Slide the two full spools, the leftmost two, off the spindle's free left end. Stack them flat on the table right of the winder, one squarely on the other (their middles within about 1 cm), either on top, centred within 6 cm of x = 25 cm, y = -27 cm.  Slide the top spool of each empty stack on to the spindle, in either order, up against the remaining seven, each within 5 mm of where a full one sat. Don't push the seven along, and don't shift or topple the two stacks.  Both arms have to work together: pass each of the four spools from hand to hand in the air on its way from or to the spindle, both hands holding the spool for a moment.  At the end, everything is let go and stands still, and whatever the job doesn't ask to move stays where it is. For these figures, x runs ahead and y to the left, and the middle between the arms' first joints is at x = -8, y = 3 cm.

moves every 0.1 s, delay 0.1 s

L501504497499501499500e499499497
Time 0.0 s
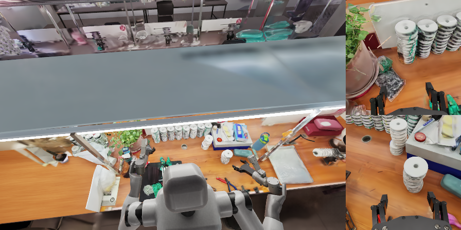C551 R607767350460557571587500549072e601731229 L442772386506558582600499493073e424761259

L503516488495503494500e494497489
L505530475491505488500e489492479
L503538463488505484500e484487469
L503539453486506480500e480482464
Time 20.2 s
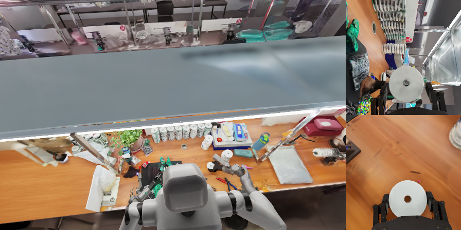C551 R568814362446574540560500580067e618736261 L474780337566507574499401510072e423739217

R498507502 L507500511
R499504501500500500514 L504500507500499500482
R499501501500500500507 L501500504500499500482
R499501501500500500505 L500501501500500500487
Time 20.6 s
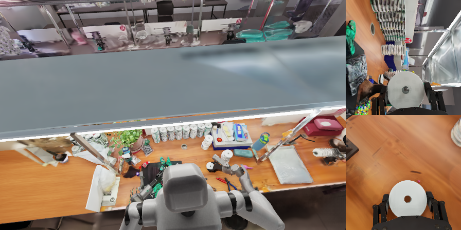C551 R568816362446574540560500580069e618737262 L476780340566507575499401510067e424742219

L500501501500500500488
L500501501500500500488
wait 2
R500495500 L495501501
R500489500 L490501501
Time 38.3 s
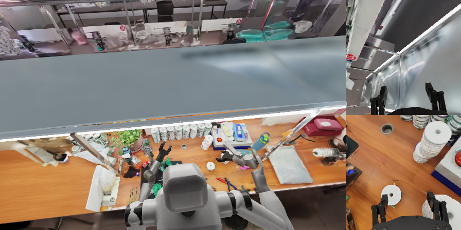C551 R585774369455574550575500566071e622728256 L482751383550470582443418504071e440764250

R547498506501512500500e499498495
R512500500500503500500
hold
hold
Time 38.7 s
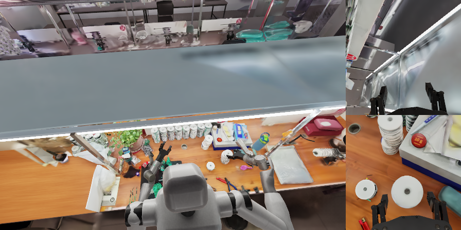C551 R603774372463573557584500554071e622728254 L482751383550470582443418504071e440764250

hold
R501505501
R501511500
R499514501
R498514502
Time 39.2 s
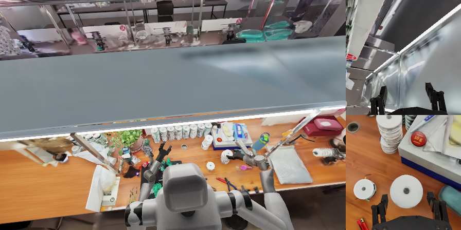C551 R603776372463573557584500554071e622728255 L482751383550470582443418504071e440764250

R496511505
R495510507
R494509509
R495508509
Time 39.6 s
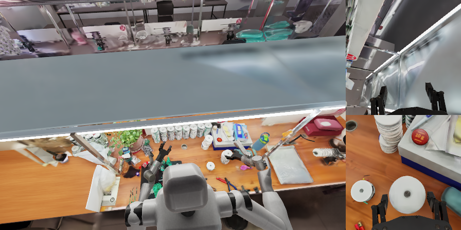C551 R602781374463573557584500554071e622729256 L482751383550470582443418504071e440764250

R497505505500500500483
R498502502500500500483
R499500501500500500488
R499500500500500500489
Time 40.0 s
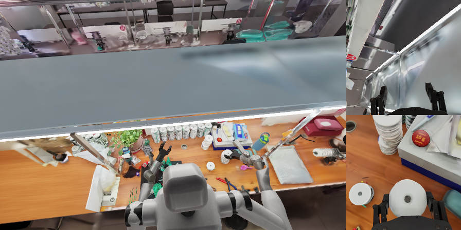C551 R601782376463573557584500554066e622730258 L482751383550470582443418504071e440764250

R499501500500500500489
R500501500500500500489
R500495500
R499490500
R500486501
R500485500
R500485500
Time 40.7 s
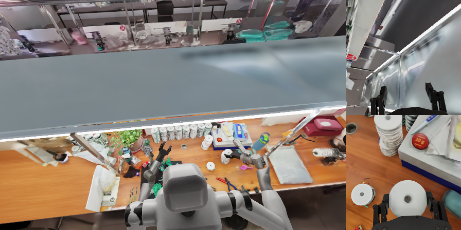C551 R601779376464574557584500554066e622729258 L482751383550470582443418504071e440764250

R500486500
R500486500
R500486500
R500486500
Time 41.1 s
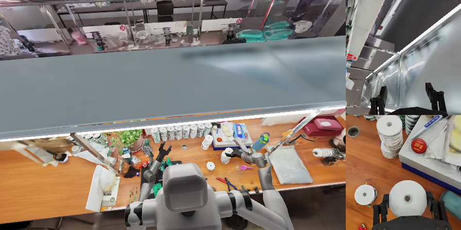C551 R601773376464574557584500554066e623728258 L482751383550470582443418504071e440764250

R501486500
R500491500
R500496500
hold
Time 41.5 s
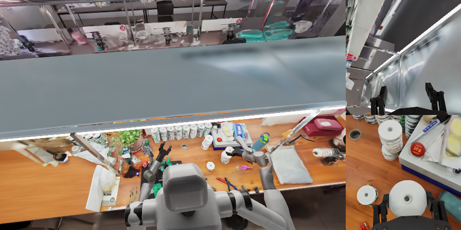C551 R601769376464573557584500554066e624728258 L482751383550470582443418504071e440764250

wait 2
R497501501500500502490e499502501
R487504504501500506490e496508503
R472509509501500512490e491517507
R455512514502499518490e486525512
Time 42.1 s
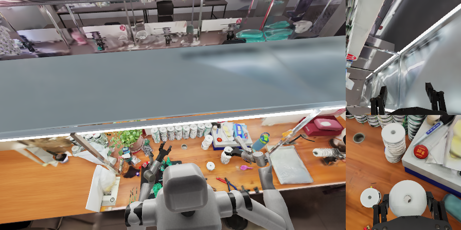C551 R597770377459571557584505554066e622730259 L482751383550470582443418504071e440764250

R439510520503497523490e481531518
R424506524503496526490e477535525
R410497528503494527490e474536533
R397487528503491528490e471534540
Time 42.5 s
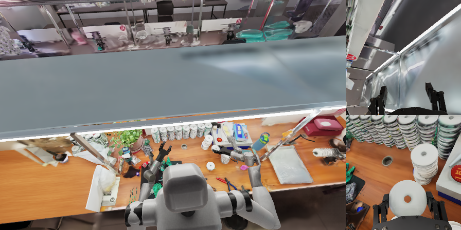C551 R571773384436552557576530557066e615741267 L482751383550470582443418504071e440764250

R388476526503488528490e468530546
R386467521503487526490e467525549
R388459514504486523490e467518550
R394456506504485519490e468512549
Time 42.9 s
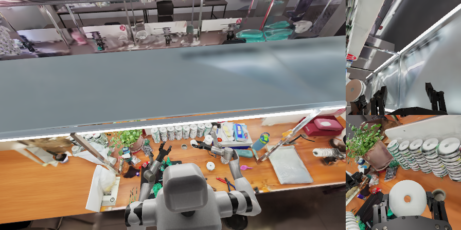C551 R527764391414522546550553568066e602752283 L482751383550470582443418504071e440764250

R405458499503485515490e471506546
R422463495502487511490e475502539
R443472493502490507490e481499529
R466482495502494504490e488499518
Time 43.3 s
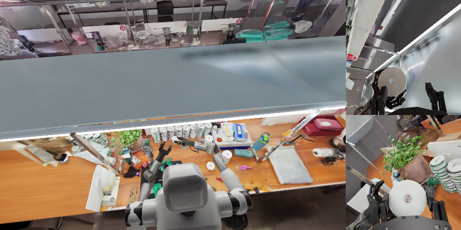C551 R492748390404502529524559577066e591755298 L482751383550470582443418504071e440764250

R486493499e495499508
R496499501
hold
hold
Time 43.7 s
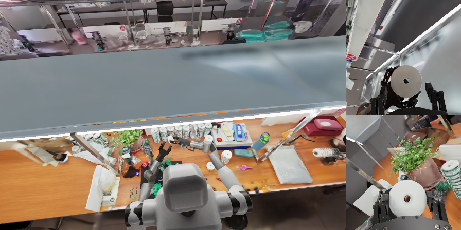C551 R487745389403500525520559578066e589755302 L482751383550470582443418504071e440764250

hold
R497502499 L502498501
R495504497 L504496502
R496504497 L504496502
R497504496 L505495504
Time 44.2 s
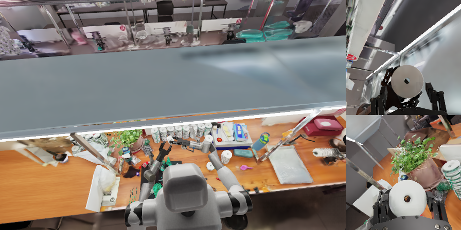C551 R486746388403499525520559578066e588755302 L483751383549470582443418504071e441764250

R497503496 L505496505
R497503495 L504496505
R497502495 L503498505
R498502495 L503498505
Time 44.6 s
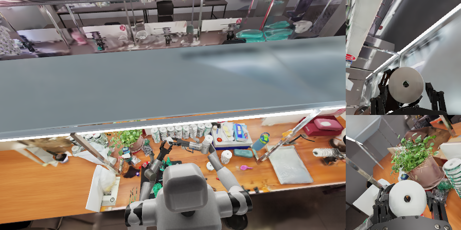C551 R485747387403500525520559578066e588756301 L484749385550470582444418504071e441764252

R498502495 L504498505
R498502496 L503499504
R499502498 L502499502500500500482
L501499501500500500482
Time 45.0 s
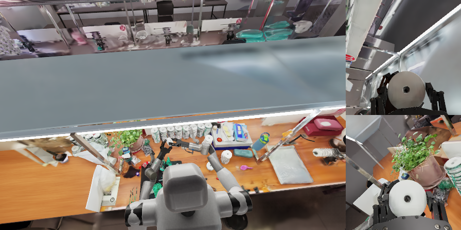C551 R484747386403500525520559578066e588756300 L485749386550470582443418504069e442765253

L501499501500500500487
L501499501500500500488
L501499501500500500488
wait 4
R499501499499500500514
R499501499499500500507
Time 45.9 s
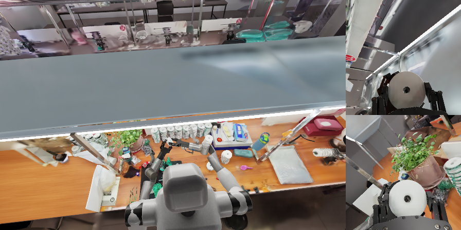C551 R484747386403500526520559578067e588756300 L485749386550470582444418504067e442765253

R499500499500499500505
R501497501
R501498502
R501499501
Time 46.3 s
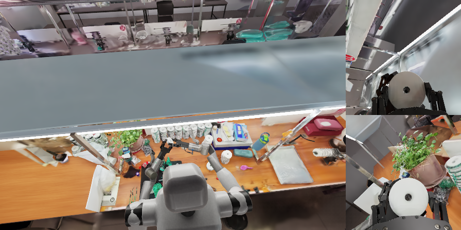C551 R484748385403500525520559578072e588756300 L485749386550470582444418504067e442765253

R502498501 L498501499
R504497501 L496502499
R504497501 L496502499
R505497501 L495503500
R505497501 L495504500
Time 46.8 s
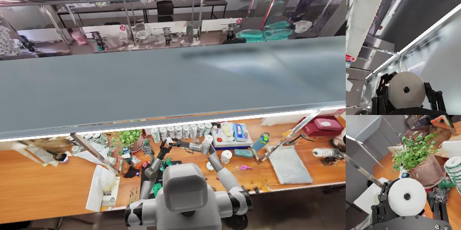C551 R485747385403500525520559578072e589756300 L484749386550470581443418504067e441765253

R505498501 L495504500
R504498500 L495503499
R505497500 L494504499
R504498500 L495504500
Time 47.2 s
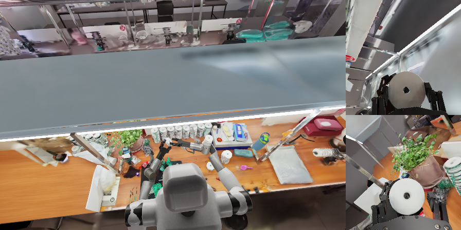C551 R486746386403500525520559578072e589755300 L483749386550470581443418504067e441765253

R503499500 L497503500
L499502500
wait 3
L494506496500499502490e497498494
L483520484499497507490e490494481
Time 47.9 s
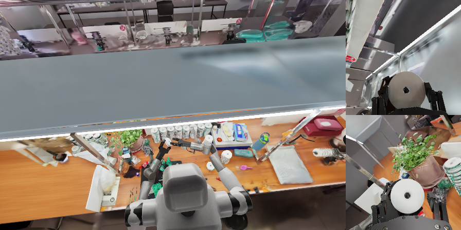C551 R487746386403500525520559578072e590755299 L482750386549470582444417504067e440764252

L470536468499496514490e481487465
L463546452498497520490e473478453
L462548439498500523490e468469447
L468544431498504524490e466461448
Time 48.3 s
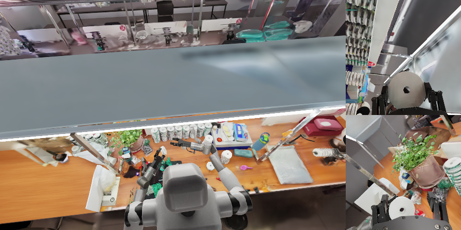C551 R487746386403500525520559578072e590755299 L470764371551482584463407503067e432758239

L476537430497508523490e467456454
L485528435497510520490e471457463
L491519447497510515490e477463474
L496511466497507509490e486476485
